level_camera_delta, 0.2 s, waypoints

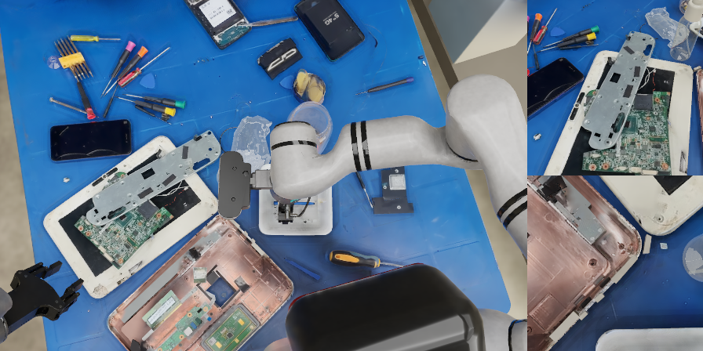R 37 942 174, 0 100 0, 0 0 100, 15. L -308 829 34, 35 82 46, 80 0 -60, 40. Camera 959, 0 97 23, 100 0 0

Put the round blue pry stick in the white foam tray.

R500500500500500500501 L500500500500500500499
